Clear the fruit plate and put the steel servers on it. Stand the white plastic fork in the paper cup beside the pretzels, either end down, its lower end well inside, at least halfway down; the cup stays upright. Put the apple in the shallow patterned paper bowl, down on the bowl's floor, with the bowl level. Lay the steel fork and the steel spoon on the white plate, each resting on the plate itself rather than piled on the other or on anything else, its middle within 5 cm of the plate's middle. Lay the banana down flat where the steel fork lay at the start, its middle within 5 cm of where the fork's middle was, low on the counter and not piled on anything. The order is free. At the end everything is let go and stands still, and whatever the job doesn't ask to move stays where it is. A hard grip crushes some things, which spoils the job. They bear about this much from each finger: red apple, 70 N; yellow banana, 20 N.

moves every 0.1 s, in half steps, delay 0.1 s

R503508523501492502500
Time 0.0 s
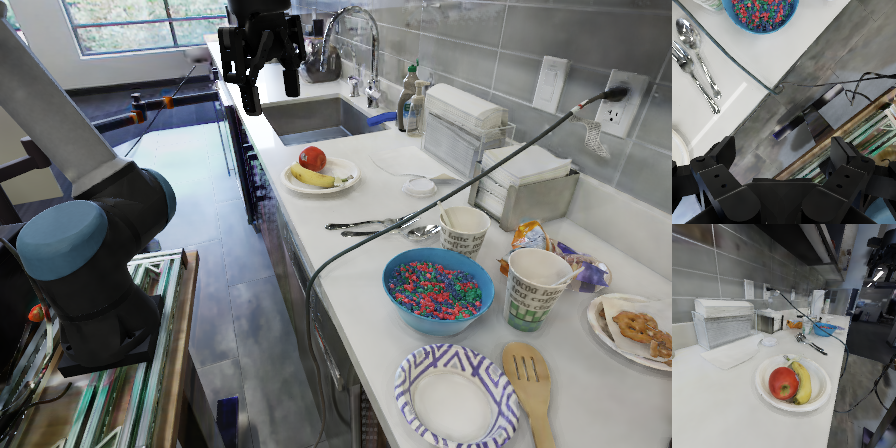C534 R477538382503600499453500412085

R504514546504484502500
R509528591507470502500
R511536615508462504500
R513548641509454505500
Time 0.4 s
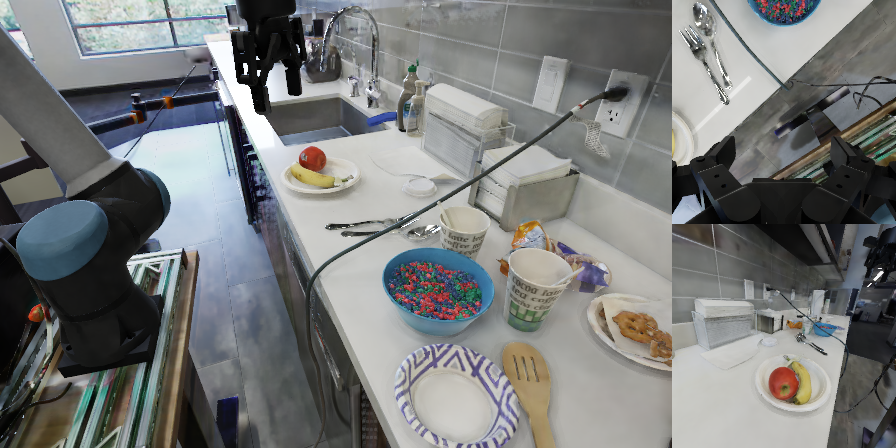C534 R479542398501600504470504405085

R513550646511452507500
R512550652511450507500
R511550651509450505500
R513548649509450505500
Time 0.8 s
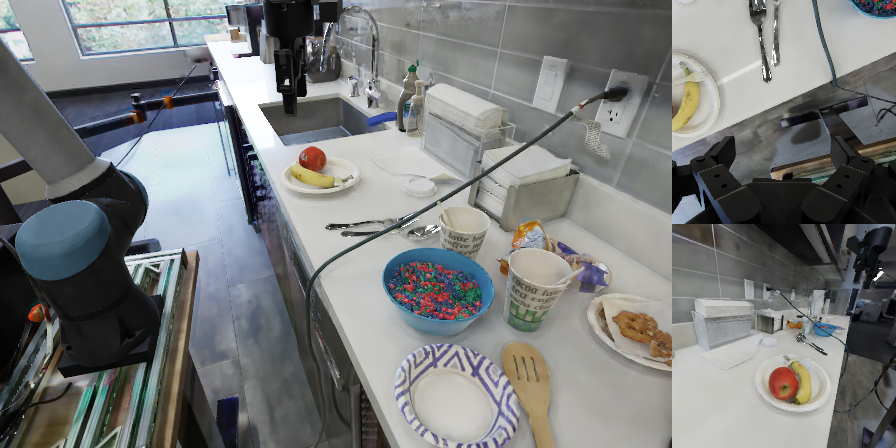C534 R481550422496600509497509400085

R513548649509450505500
R514548651511450507500
R513548649509450505500
R514548648509452505500
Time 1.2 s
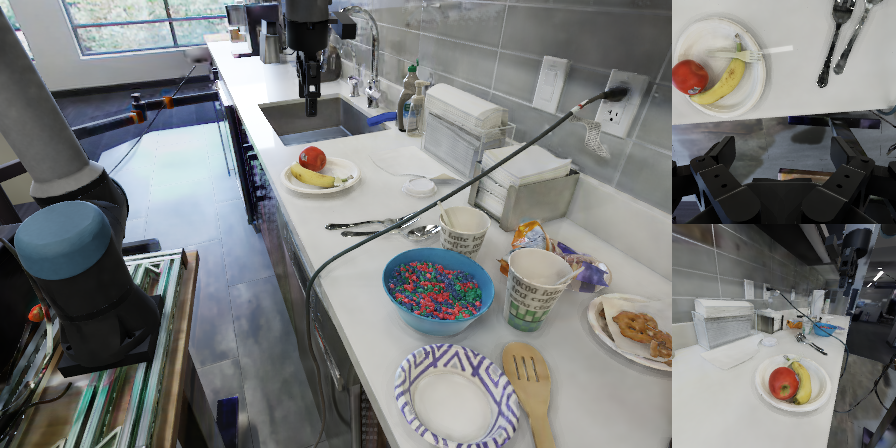C534 R484558449490599513528515405085

R513548649509450505500
R510558646511450507500
R506566644511448507500
R499582632509448505500
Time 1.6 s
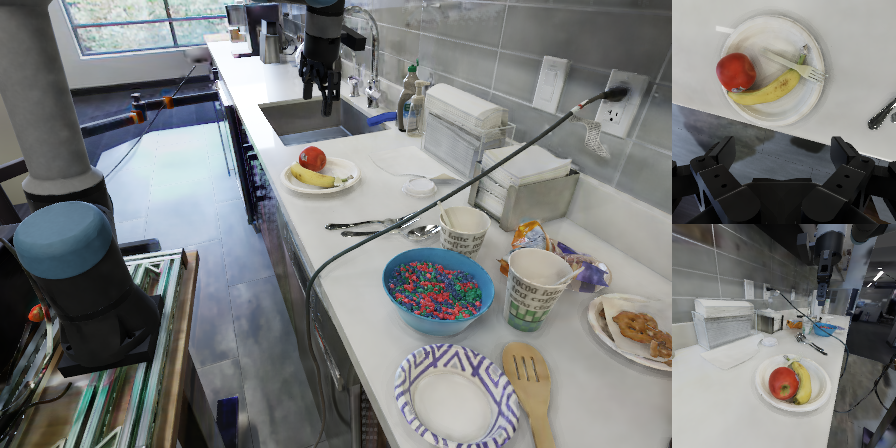C534 R486568476482597515555523420085

R494592626509448505500
R487602608509452505500
R484604595509454505500
R483584565508466504500
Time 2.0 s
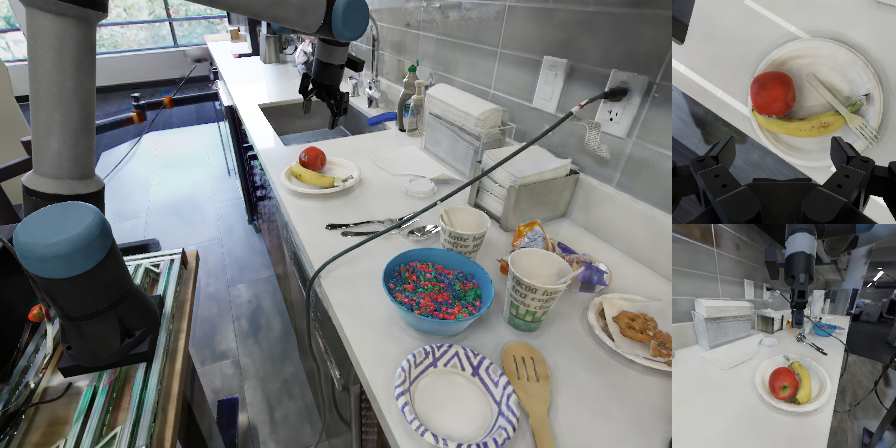C534 R484587498474596514578529445085

R488562546505476503500
R494530521501490502500
R495516509
R497504500
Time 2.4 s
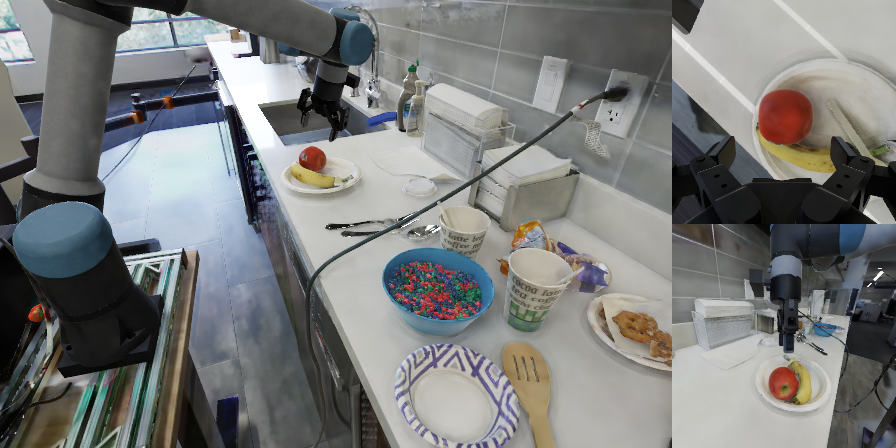C534 R484592503473595513582530451085

R497504500
R497504500
R497504500
R497504500
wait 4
R498520504498504504500
R496540508495508507500
R493558513495510507500
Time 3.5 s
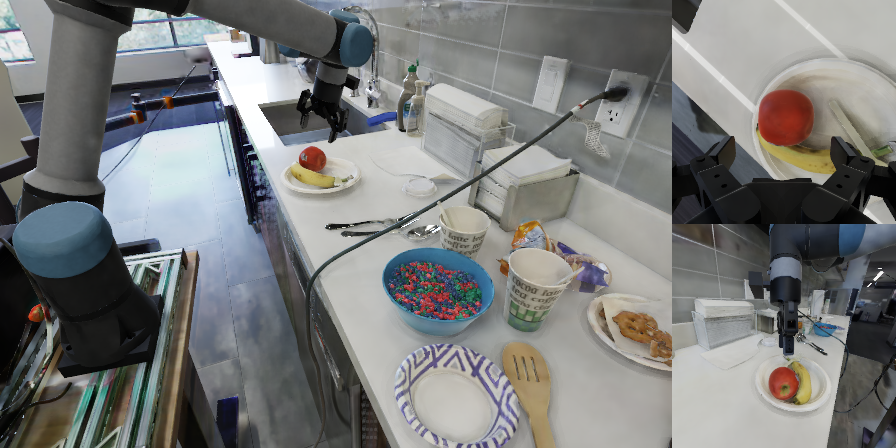C534 R483596503471595513580532449085

R490562513495508504500
R486562511497506503500
R482560509
R483552508
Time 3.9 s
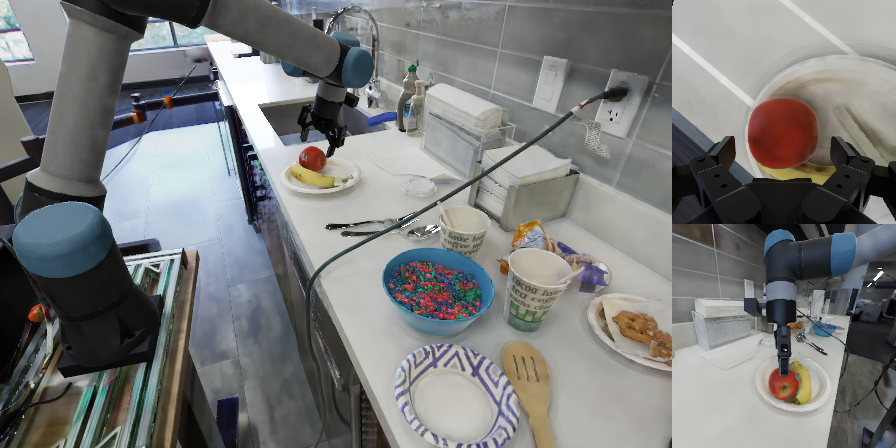C534 R481607505469594511577532445085

R485546507
R490534503
R491526502
R496514501
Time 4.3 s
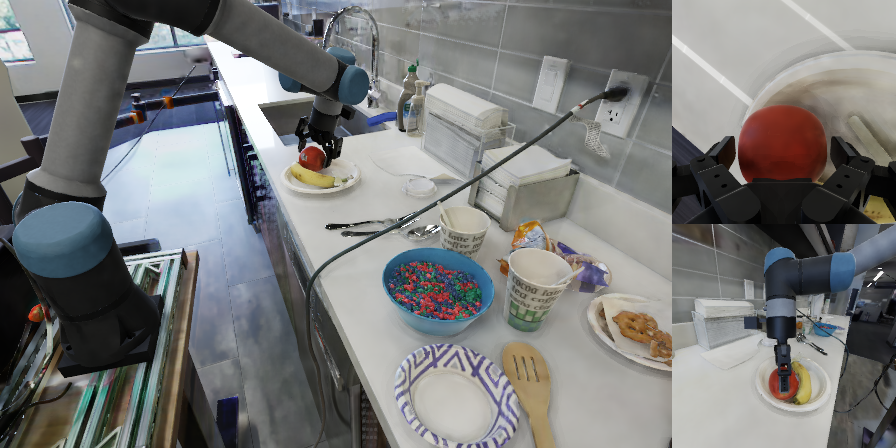C534 R479614506469594511577532445085

R497508503
R498500501500500500460
R498498501500500500460
R500498500500500500460
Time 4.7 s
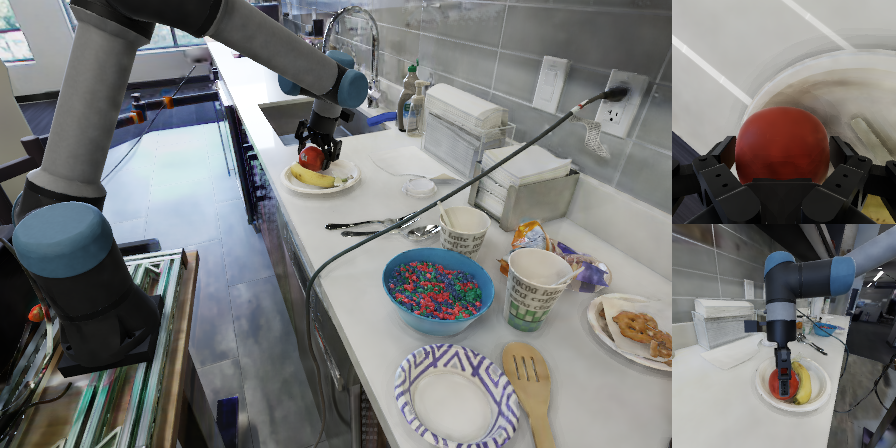C534 R478615506469594511577532445069

R501496502500500500460
R503496500502500499460
R503494500502500499460
R503494500
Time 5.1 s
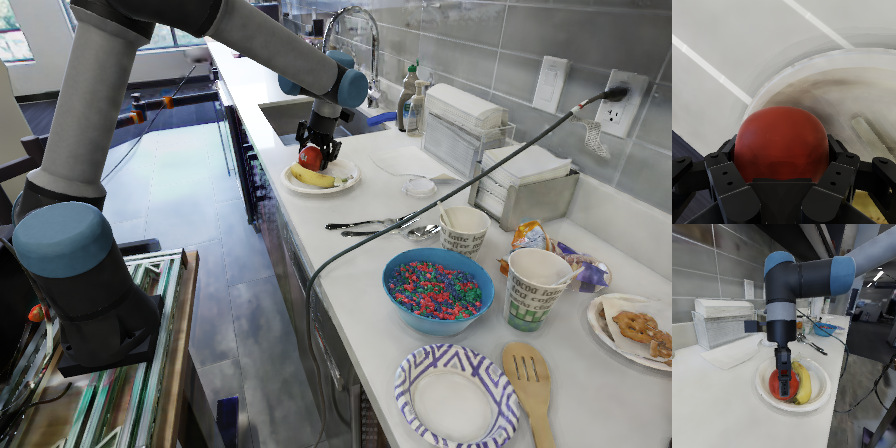C534 R478615506469594511577532445069

R503494500
R504494502
R504494502
R503494500
R501496502
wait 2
